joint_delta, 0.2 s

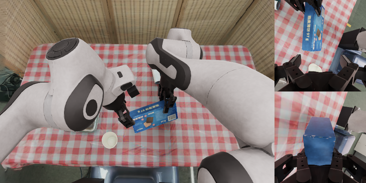R joints 1 24 9 -106 8 89 36, 438 -135 159, -67 8 -74, -72 -30 63, 42. L joints -9 -21 -13 -139 -28 115 9, 369 14 302, -14 -33 -93, -86 -42 28, 85. Camera 235 -27 863, 36 2 -93, 5 -100 0

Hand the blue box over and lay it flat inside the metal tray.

R504463509479500538476460 L508526543560468434540500
